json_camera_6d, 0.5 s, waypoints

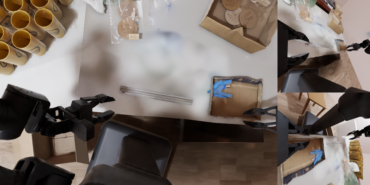R 418 99 802, -79 3 61, 10 -98 18, 23. L -101 48 749, 70 -17 70, -9 95 31, 44. Camera 851, 4 -3 -100
{"right": {"position": [0.418, 0.099, 0.802], "rotation": [-0.598, -0.204, -0.775, 0.102, -0.978, 0.180], "gripper": 0.023}, "left": {"position": [-0.101, 0.048, 0.749], "rotation": [0.712, 0.281, -0.644, -0.089, 0.945, 0.315], "gripper": 0.044}}

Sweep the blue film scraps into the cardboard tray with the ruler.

{"right": {"position": [0.439, 0.099, 0.771], "rotation": [-0.651, -0.199, -0.733, 0.108, -0.980, 0.170], "gripper": 0.045}, "left": {"position": [-0.100, 0.048, 0.749], "rotation": [0.711, 0.281, -0.644, -0.089, 0.945, 0.315], "gripper": 0.045}}
